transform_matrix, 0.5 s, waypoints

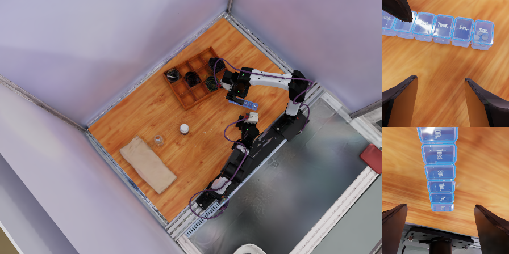R 264 -177 87, -2 0 -100, 46 -89 0, 73. L 172 -119 55, 61 -74 -30, -77 -64 0, 46. Camera 90 399 1467, 17 -17 -97, -68 -73 1
right matrix: 0.886 0.464 -0.016 0.264 0.464 -0.886 -0.004 -0.177 -0.016 -0.004 -1.000 0.087; gripper: 0.073
left matrix: 0.191 -0.771 0.608 0.172 -0.231 -0.637 -0.735 -0.119 0.954 0.000 -0.299 0.055; gripper: 0.046

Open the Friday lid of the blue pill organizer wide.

right matrix: 0.886 0.463 -0.018 0.263 0.463 -0.886 -0.006 -0.178 -0.019 -0.003 -1.000 0.087; gripper: 0.072
left matrix: 0.174 -0.774 0.609 0.169 -0.222 -0.633 -0.741 -0.131 0.959 -0.006 -0.282 0.059; gripper: 0.045
